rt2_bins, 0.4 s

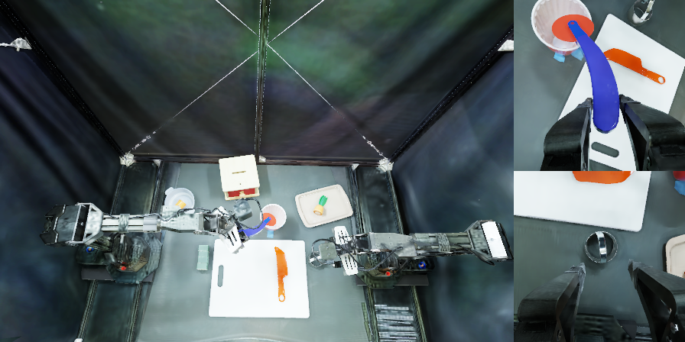R -3 -252 144, -2 41 -91, 98 18 6, 41. L 45 38 213, 7 -57 -82, -85 -46 24, 26. Camera -165 8 1134, 44 -1 -90, 2 -100 2

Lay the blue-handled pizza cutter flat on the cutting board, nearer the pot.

0 133 122 128 123 133 144 89 88 132 110 114 98 174 253
